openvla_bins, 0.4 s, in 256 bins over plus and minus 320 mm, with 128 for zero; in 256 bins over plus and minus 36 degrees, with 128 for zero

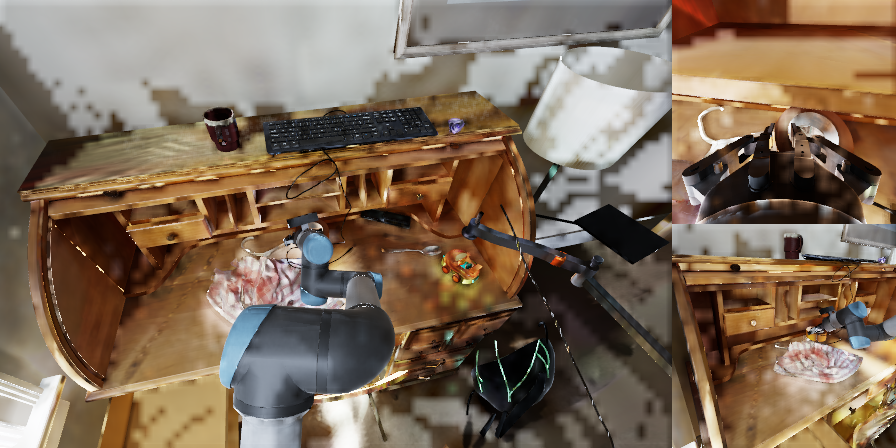R -125 35 1078, -28 -11 95, 93 -27 25, 24. Camera 1054, -1 -67 -74

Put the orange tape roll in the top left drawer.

120 129 126 127 125 125 0
